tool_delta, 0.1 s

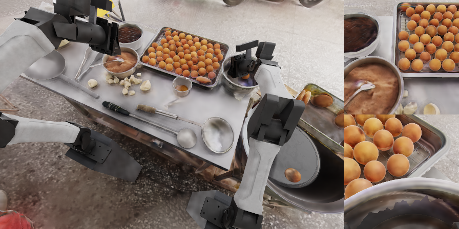R 306 621 555, -31 61 73, 92 1 38, 33. L -219 422 481, 29 67 68, 92 1 -40, 42. Camera 946, 0 89 45, 100 0 0

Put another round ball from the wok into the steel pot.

R500500500500500500508 L500500500500500500499
